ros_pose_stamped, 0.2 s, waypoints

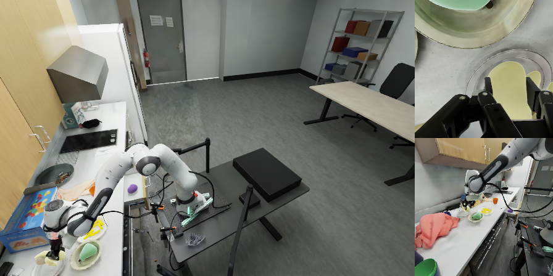R 731 63 280, 29 3 -96, 51 84 18, 40. Camera 318 881 1377, -40 -71 -58, -87 49 0
pose: {position: {x: 0.7314, y: 0.0626, z: 0.2804}, orientation: {x: 0.276, y: 0.950, z: 0.057, w: 0.134}}
gripper: {position: 0.0395}

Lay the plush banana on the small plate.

pose: {position: {x: 0.7582, y: 0.0573, z: 0.2644}, orientation: {x: 0.257, y: 0.954, z: 0.053, w: 0.146}}
gripper: {position: 0.0000}
